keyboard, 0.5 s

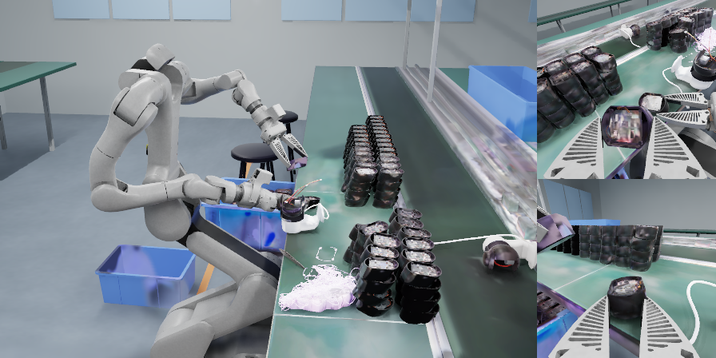R 109 756 1821, 87 31 39, 41 0 -91, 55. L 102 640 1964, 59 66 -46, -69 11 -72, 84. Camera 776, 0 34 94, 100 0 0

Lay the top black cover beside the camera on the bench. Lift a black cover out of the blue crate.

R> s1 z29 L> x5
